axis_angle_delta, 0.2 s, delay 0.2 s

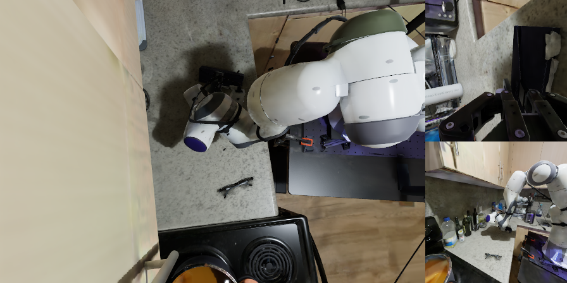R 468 -112 71, -19 -82 -54, 8 54 -84, 16. Camera 474 272 1036, 1 -15 -99, -100 -5 0

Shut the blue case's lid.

position: 0.8 3.7 8.1; rotation: 0.99 -0.11 -0.05 6.6; gripper: 5.3
